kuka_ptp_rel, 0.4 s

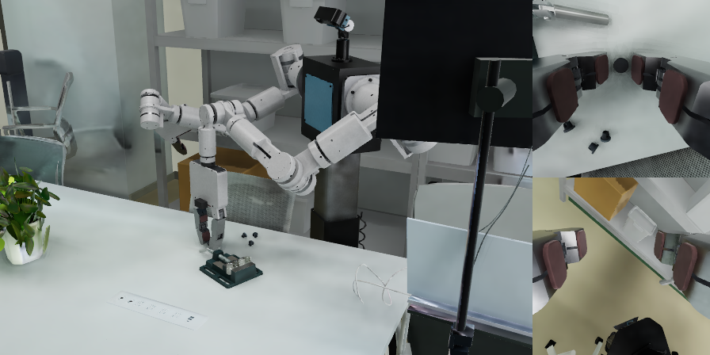R joints 161 -101 -83 -35 118 -135 -107, 382 -558 181, -49 -61 -62, -87 28 41, 101. L joints -139 -111 154 -71 -37 108 -95, 483 29 8, 1 1 -100, 34 -94 0, 41. Camera 903 1738 885, -32 -88 -34, -94 34 0

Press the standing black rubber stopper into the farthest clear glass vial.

L: PTP_REL {A1 -0.13, A2 0.17, A3 -0.07, A4 -0.26, A5 0.03, A6 0.11, A7 0.16}
L: GRIP(33.6)
